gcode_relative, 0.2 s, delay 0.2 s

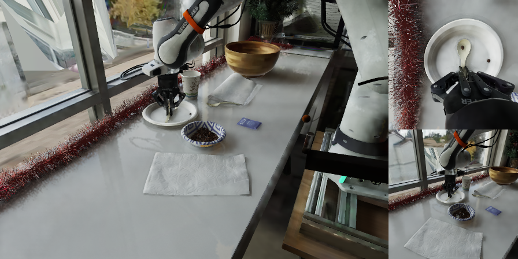R 635 -13 19, 0 0 -100, -94 -35 0, 10. Camera 103 737 489, 42 -75 -51, -87 -49 0

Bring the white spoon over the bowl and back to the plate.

G91 G1 X-0.8 Y-0.4 Z0.1 A-0.3 B0.4 C-0.5 S26.4
